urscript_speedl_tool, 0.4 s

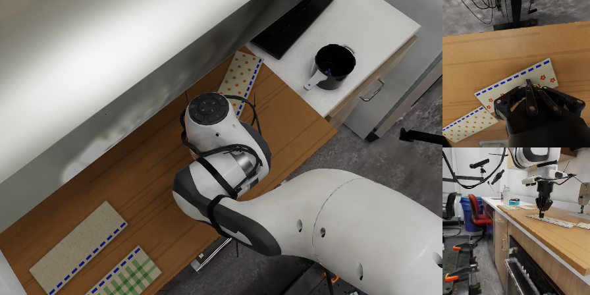R -23 846 274, -1 100 -1, -81 -1 -58, 0. Camera 907, 0 93 38, 100 0 0

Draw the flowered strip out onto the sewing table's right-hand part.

speedl(in_tool([-0.059, -0.135, -0.005, 0.01, 0.00, 0.43]), a=5)
rq_move(255)
